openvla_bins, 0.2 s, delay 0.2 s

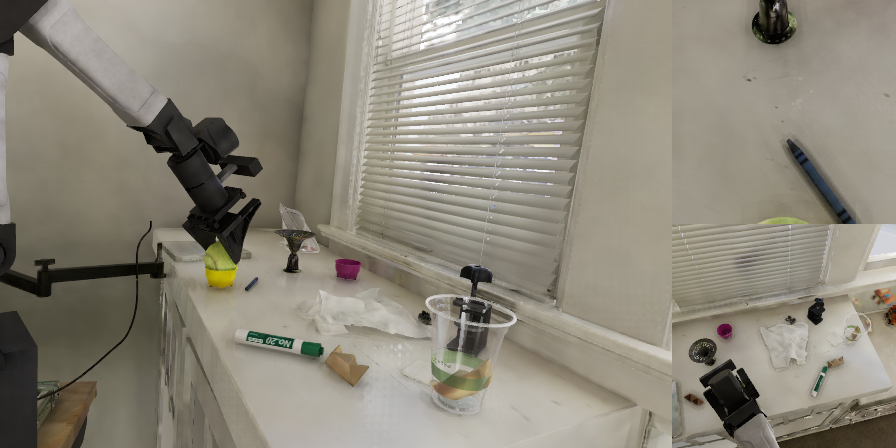R -214 56 794, 33 72 61, 78 16 -61, 74. Camera 248, 10 -99 -14

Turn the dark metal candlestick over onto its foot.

127 112 122 136 136 133 255
